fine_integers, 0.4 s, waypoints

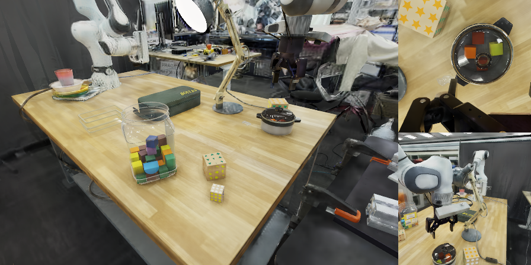R 456 -182 176, 0 1 -100, -91 40 0, 87. Camera 115 524 395, 65 -58 -49, -67 -74 -2
45611,-18206,17576,-17107,26273,99,8748

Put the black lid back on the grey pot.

done
